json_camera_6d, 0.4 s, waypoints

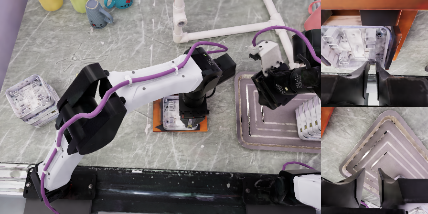R 292 -28 645, -21 0 98, 78 -60 17, 30. L 88 44 694, 1 38 93, 100 -1 -1, 16. Camera 706, -2 -34 -94
{"right": {"position": [0.292, -0.028, 0.645], "rotation": [-0.582, -0.803, -0.126, 0.785, -0.596, 0.170], "gripper": 0.030}, "left": {"position": [0.088, 0.044, 0.694], "rotation": [-0.004, -0.925, 0.379, 1.000, -0.009, -0.011], "gripper": 0.016}}

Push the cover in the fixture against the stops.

{"right": {"position": [0.292, -0.029, 0.644], "rotation": [-0.582, -0.803, -0.128, 0.785, -0.596, 0.168], "gripper": 0.030}, "left": {"position": [0.088, 0.044, 0.694], "rotation": [-0.001, -0.927, 0.375, 1.000, -0.008, -0.017], "gripper": 0.028}}
